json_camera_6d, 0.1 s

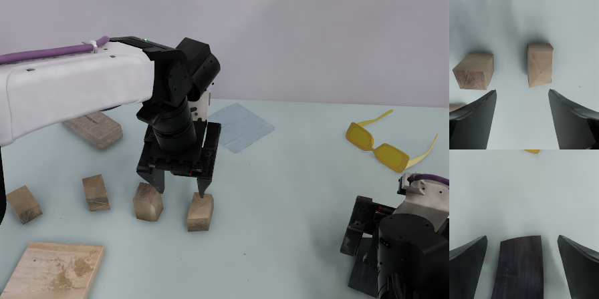R 263 135 625, 31 -40 86, 94 24 -23, 87. L -71 59 643, 6 51 86, 99 9 -13, 64. Camera 565, 1 -75 -67
{"right": {"position": [0.263, 0.135, 0.625], "rotation": [0.112, -0.887, -0.447, 0.943, 0.237, -0.234], "gripper": 0.087}, "left": {"position": [-0.071, 0.059, 0.643], "rotation": [0.143, -0.857, 0.495, 0.988, 0.091, -0.127], "gripper": 0.064}}

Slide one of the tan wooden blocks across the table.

{"right": {"position": [0.262, 0.133, 0.624], "rotation": [0.115, -0.884, -0.453, 0.941, 0.243, -0.234], "gripper": 0.087}, "left": {"position": [-0.061, 0.062, 0.645], "rotation": [0.149, -0.827, 0.542, 0.988, 0.106, -0.111], "gripper": 0.063}}
